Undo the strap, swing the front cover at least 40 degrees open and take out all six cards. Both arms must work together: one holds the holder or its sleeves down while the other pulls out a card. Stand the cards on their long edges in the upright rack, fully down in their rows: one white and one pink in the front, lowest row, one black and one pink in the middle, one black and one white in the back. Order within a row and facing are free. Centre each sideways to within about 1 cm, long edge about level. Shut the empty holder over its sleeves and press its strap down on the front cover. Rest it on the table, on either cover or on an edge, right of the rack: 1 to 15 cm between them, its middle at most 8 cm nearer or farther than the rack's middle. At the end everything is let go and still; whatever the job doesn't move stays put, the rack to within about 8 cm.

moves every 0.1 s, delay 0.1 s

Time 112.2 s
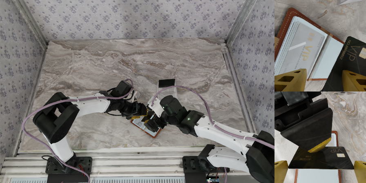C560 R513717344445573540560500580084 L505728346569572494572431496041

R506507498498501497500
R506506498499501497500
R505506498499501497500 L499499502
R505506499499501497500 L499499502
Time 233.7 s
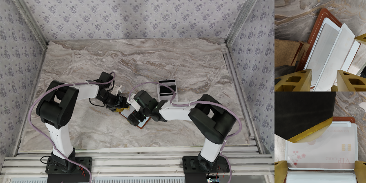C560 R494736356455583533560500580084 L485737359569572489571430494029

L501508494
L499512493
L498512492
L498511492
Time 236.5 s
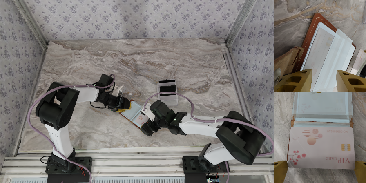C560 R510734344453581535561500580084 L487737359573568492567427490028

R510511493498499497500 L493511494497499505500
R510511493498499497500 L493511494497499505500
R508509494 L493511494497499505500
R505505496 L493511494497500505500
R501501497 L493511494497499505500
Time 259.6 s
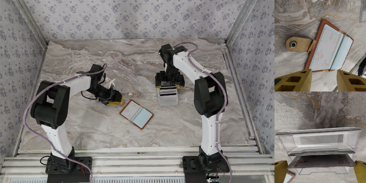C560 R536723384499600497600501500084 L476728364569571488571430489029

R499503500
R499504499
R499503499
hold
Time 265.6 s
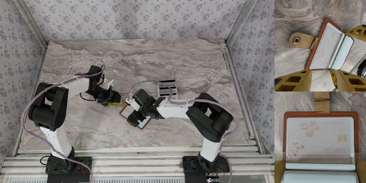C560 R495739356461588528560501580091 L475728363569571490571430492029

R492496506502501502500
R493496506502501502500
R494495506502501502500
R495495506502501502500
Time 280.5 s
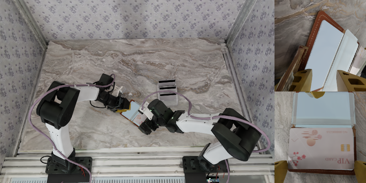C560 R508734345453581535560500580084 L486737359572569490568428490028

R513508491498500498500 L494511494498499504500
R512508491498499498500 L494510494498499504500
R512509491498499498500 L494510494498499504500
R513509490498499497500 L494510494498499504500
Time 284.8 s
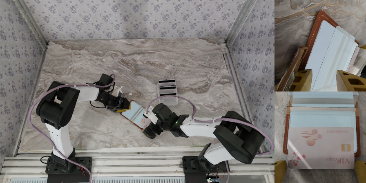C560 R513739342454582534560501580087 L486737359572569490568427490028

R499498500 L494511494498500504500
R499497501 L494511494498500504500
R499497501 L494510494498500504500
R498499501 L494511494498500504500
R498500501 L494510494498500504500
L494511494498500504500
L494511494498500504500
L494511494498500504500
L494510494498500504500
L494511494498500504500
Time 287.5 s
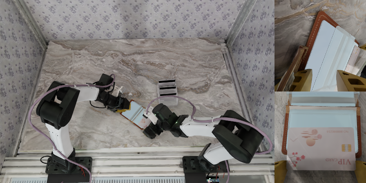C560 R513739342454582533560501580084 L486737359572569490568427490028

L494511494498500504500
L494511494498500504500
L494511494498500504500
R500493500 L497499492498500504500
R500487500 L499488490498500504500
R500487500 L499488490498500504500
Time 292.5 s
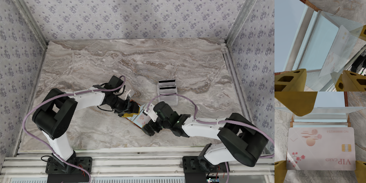C560 R511734344450578538561500580084 L497729348569571484571430492042

R493485505 L502497514505495501500
R492481506 L500498514506496501500
R495481504 L500498513506497500500
R498483501 L500499511505497500500
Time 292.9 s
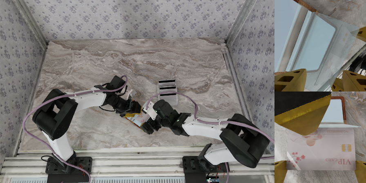C560 R509730346448576539560501580084 L498728348569571486571430493042

R500484499 L500499510504497500500
R501486498 L499499507504498500500
R501487499498499497500 L499500505
R499487500498499498500 L499502502
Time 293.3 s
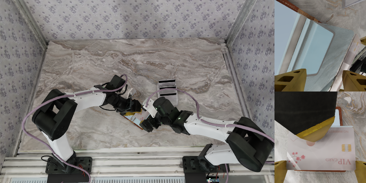C560 R508725347447575540560500580084 L499727350570571489571430492042

R498489500 L498504500
R496488502 L497506499
R494486503 L497506499
R493484504 L497506498
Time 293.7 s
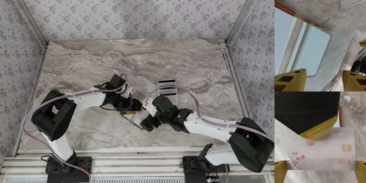C560 R509724346449577538561501580084 L499726351570570491570429491042

R491484505 L497506498
R490483507502499502500 L497506498498500502500
R489483507502499503500 L496506498498499503500
R490484508503499504500 L496507498498499503500
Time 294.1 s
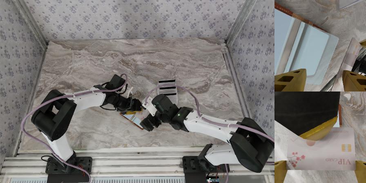C560 R509723346451579537561501579084 L499726351571570490569428490042

R489485508503499504500 L496507498498499503500
R489485508503499504500 L496507498498499503500
R489485507503499504500 L496506498498499503500
R489485508503499504500 L496506498498499503500
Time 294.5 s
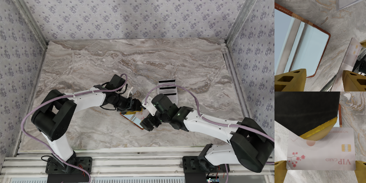C560 R509723346451579536561501579084 L499726351571570490569428490042

R489486508504499504500 L496506498498499503500
R489487507504499505500 L496506498
R490488507504499505500 L497505498
R490488507504499505500 L497505498
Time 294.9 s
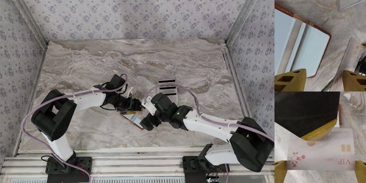C560 R509722346452580536561501579084 L499726351571570491570429490042

R491488507504499505500 L498505498
R491489506504499505500 L498504497
R493492504503499504500 L499503496
R494493504502499504500 L500503496
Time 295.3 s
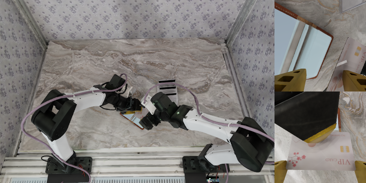C560 R508721347451579537560501580085 L499727352570571492571430491042

R495494503502500503500 L500502495
R495495502502500503500 L500502496
R495495501 L500502496
R497496502 L500502496
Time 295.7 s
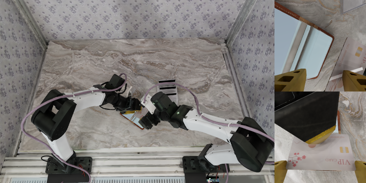C560 R508720348450578538560500580085 L498727352570571493571430491042

R498497501 L501501496
R498498501 L501500496
R499498501 L501500497
L501499498
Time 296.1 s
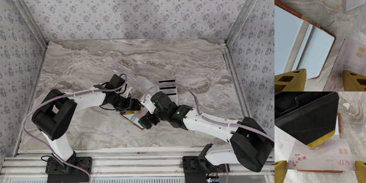C560 R507719348448577538560501580085 L498728352569572492572431492042

L501499498
L501498498
R503502500 L502498499
R504503499 L502497499
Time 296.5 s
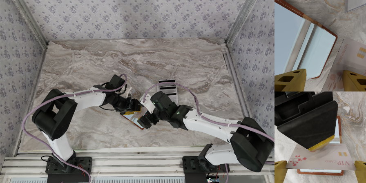C560 R506718348447575538559501580085 L498728352569572491572431493042

R506505498498501497500 L502497499
R507507497498501497500 L502497500
R507507497497501496500 L502497500
R515506492497501496500 L502497500501501498495
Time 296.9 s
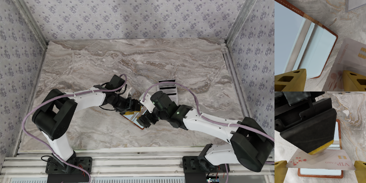C560 R505718349446574539559501581084 L498728351568572491572431493042

R522504487497501497500 L502497500501501498495
R530500490493506493500 L502497500501501498494
R536503493488512488500 L503496501501501498494
R542509499480518482500 L503495502502501498494
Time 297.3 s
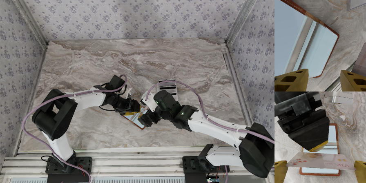C560 R507711349444571542561501580084 L497729351568573490572431494036

R548516499474521477500 L504494503502501498494
R553522501471524473500 L504494503502501497500
R557533496467525469500 L504494504502501497500
R558544491463524467500 L490494513503500497500
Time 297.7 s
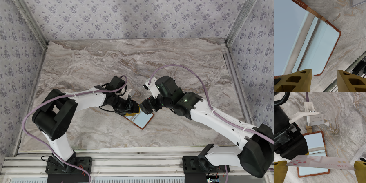C560 R510698358453575546574506567084 L497729350567573489573432494029

R558545488462524468500 L476495521503500498500
R554544488463522471500 L459496529502500498500
R550542487464519475500 L449497534
R545541487464518477500 L453496530502502499500
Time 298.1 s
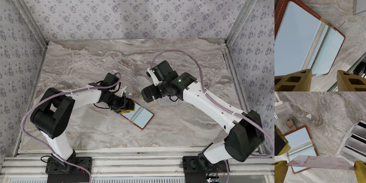C560 R516698366471588538587507548084 L489729355569572491572431495029

R541539487464517479500 L459495523502504498500
R536539487463516480500 L476495511502505498500
R534538485462516481500 L489495504501505498500
R533537484461516482500 L497495500501504499500
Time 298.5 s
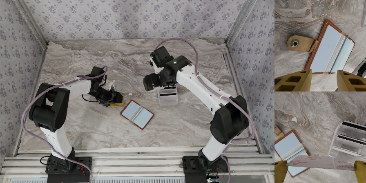C560 R520699376483594529594508532084 L477730363569572492572431494029

R532537481461516483500 L500494502501502498500
R533537477460516484500 L500494504
R533537473459515485500 L500493504
R536539466463511486500 L500494504
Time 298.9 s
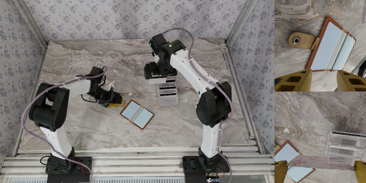C560 R521700387489598519598508516084 L476729362569572490571430493029

R538541459466507487500 L501496503
R540542453469503487500 L500498502
R539543454471501488500
R534542453472500489500
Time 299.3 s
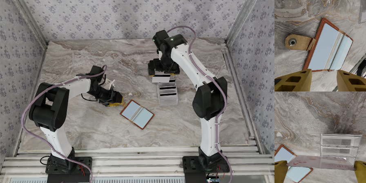C560 R527703390492599512599507508084 L477728362570571490571430491029

R527535455474499490500
R521528457477498491500
R518525458477498492500
R519525458477498492500
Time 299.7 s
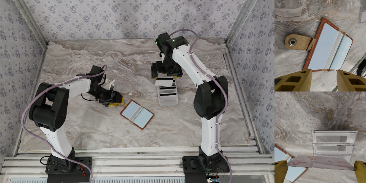C560 R530706389495600508600505506084 L477728362570571490571430492029

R519525457477498492500
R518523460479499492500
R516517464481499493500
R513510470484500494500
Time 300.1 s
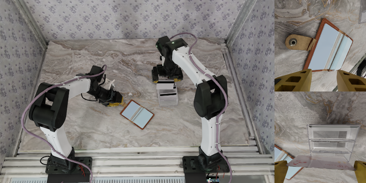C560 R531710385497600502600503507084 L477728363570571490571430492029

R511507475487500494500
R509506479489500495500
R507503483491500496500
R506501487493500497500
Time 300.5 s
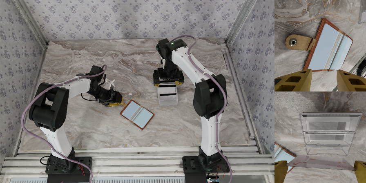C560 R533712381500600494600501507084 L477728363570571490571430492029

R504500491496500498500
R502498496
R501498499
hold
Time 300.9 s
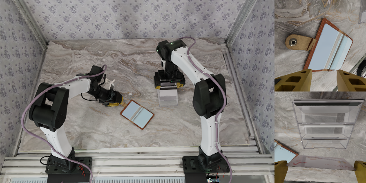C560 R534712378502599489600499507084 L477728363570571490571430492029

R500498501
R499499502
R499499502
R499499502
R500499501
R499499501
R499499501
R499499502
R501501502506499501500
R503504502511498502500
R503504502517497503500
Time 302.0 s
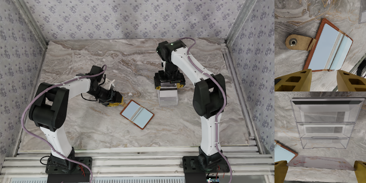C560 R535714377502599488600499507084 L477728363570571490571430492029

R501497509523496505500
R499492517526495505500
R500494521526495505500
R498496521520496503500
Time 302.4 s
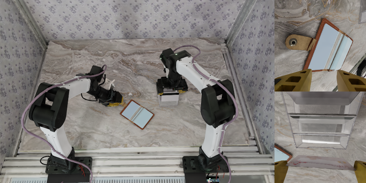C560 R537717373499600499600501510084 L477728363570571490571430492029

R498497519515498502500
R497494519512499501500
R498493515510499500500
R499492512509499500500
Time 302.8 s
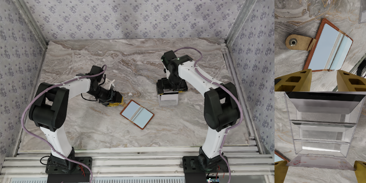C560 R537719375496600506599503512084 L477728363570571490571430492029

R500492512508499500500
R500492511508499500500
R499491511508499500500
R499492510507500500500
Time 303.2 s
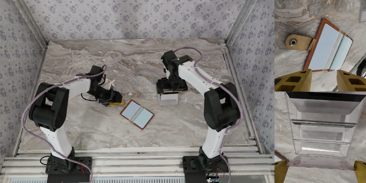C560 R537719376496600508599503512084 L477728363570571490571430492029

R500493508506500500500
R500496504503500500500
hold
R500501498
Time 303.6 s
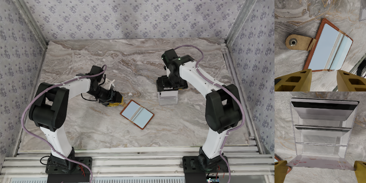C560 R537716379496599515599502513084 L477728363570571490571430492029

R500501498
R500502498
R500501498
R500501498
R500501498
R500501498
R499501498
hold
R499503501
R498504502
R498506504
R497508506
R497513504
R498518503
R498523502
R498525501
R497522502
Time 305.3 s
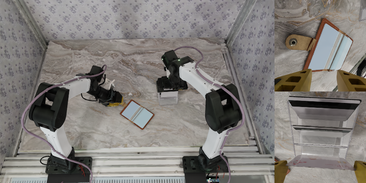C560 R537719378496599514599502513084 L477728363570571490571430492029

R497519503
R497518503
R497519502
R497518502
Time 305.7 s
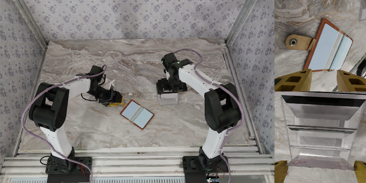C560 R537722378496599514599502513084 L477728363570571490571430492029

R497516502
R497515502
R497515502
R497515501
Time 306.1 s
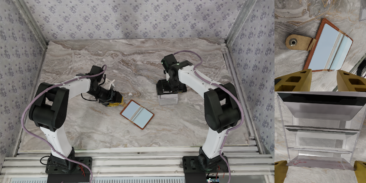C560 R537724378496599515599502513084 L477728363570571490571430492029

R497514501
R498513501
R498512501
R498511501
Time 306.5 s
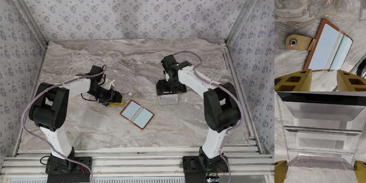C560 R537725378496599515599502513084 L477728363570571490571430492029

R498510500
R499505501
hold
hold
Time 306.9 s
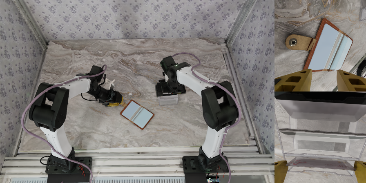C560 R537727378497599514599502513084 L477728363570571490571430492029

hold
R499500500500500500514
R499500500500500500509
R500500500500500500506
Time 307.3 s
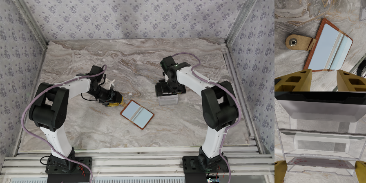C560 R537727378497599514599502513089 L477728363570571490571430492029

hold
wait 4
R499490500
R498481500498498499500
R494471500495494498500
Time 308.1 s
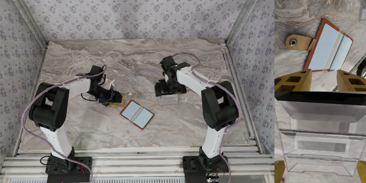C560 R537727378497599514599502513092 L477728363570571490571430492029

R491464499492489497500
R490466493488485496500
R491470485484483494500
R489477474487474492500 L498500500
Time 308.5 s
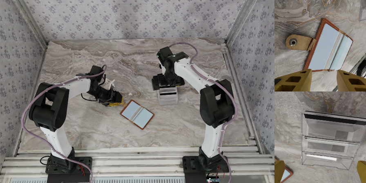C560 R532717383497599512598500521092 L477728363570571490571430492029

R485481466492466490500 L497500500
R481487456498456489500 L497500500
R478488456505450489500 L498500499
R480487457510447489500 L499500498
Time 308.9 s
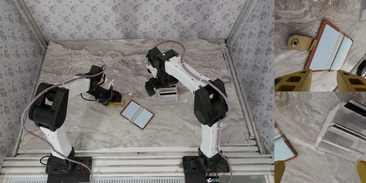C560 R524715373503600504585496552092 L476728363570571491571430492029

R479483465515445491500 L499500498
R476482473518445493500 L499500498
R474484475519445493500 L499500498
R476489478519445494500 L499500498
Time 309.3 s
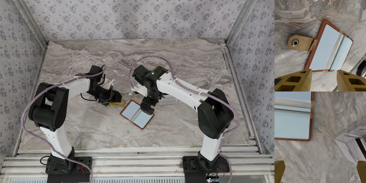C560 R516715358507599515543484589092 L476728363570571491571430492029

R477492481519445495500
R483496489518445499500 L499500498
R485497495516445504500 L499500498
R486500500515445507500 L499500498
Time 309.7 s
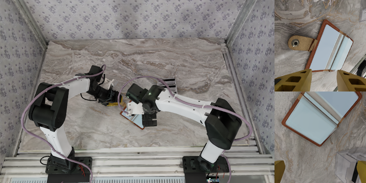C560 R510718348500596527489473596092 L476728363570571491571430492029

R483501500514443510500 L500500498
R480504499512442511500
R479505499511442512500
R479508501510457511500
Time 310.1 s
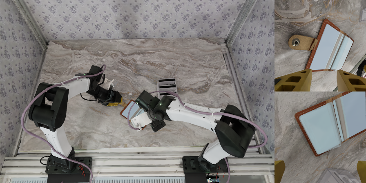C560 R511724345482594529444466575092 L476728363570571491571430492029

R479512502508472510500
R481504503506484510500
R484497504504491508500
R488494504503494507500
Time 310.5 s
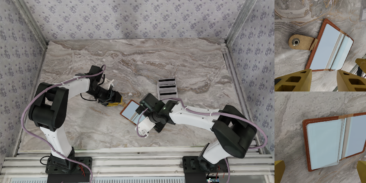C560 R509730345471592527428460557092 L476728363570571491571430492029

R492494502501496505500
R494495501500497504500
R495496500500498504500
R496496501500499503500
